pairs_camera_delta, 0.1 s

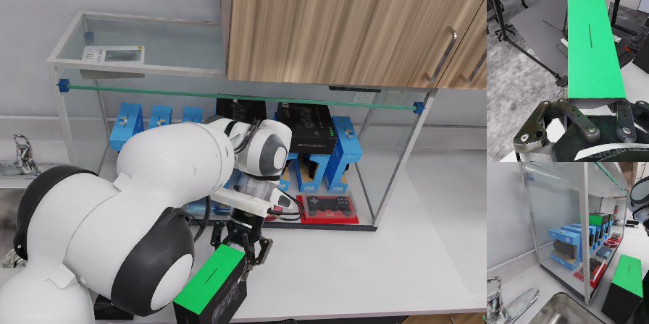R -28 244 845, -30 95 -4, -86 -26 43, 60. Camera 923, 10 -70 -71

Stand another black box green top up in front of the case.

position x=-7 y=-5 z=+7 rotation rx=+2.6 ry=+7.6 rz=+6.5 grip=-39
